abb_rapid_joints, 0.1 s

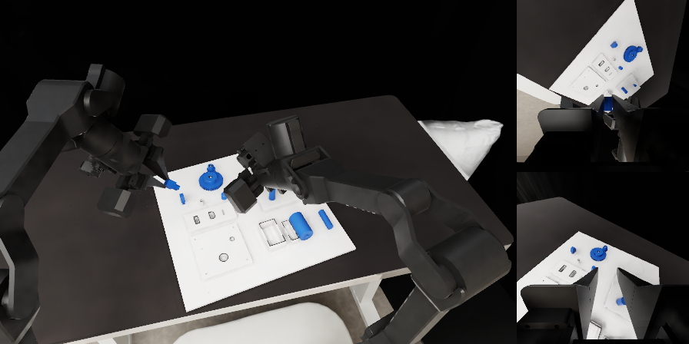R joints 15 89 52 1 -10 -17, 417 -108 137, 73 37 -57, 54 -83 15, 28. L joints -17 108 107 -74 23 -74, 367 65 202, 12 -45 -89, 79 -50 35, 9. Camera -122 -4 708, 67 -16 -72, -23 -97 0
T_ROB_R: MoveAbsJ [15.0,88.7,51.7,1.3,-10.0,-17.5], vmax, fine, tool0;
T_ROB_R: g_MoveTo 28.0;
T_ROB_L: MoveAbsJ [-17.0,107.5,106.9,-74.0,23.3,-74.5], vmax, fine, tool0;
T_ROB_L: g_MoveTo 9.2;

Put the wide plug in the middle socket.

T_ROB_R: MoveAbsJ [1.7,95.7,57.4,-7.9,-4.0,-6.5], vmax, fine, tool0;
T_ROB_R: g_MoveTo 27.8;
T_ROB_L: g_MoveTo 1.7;
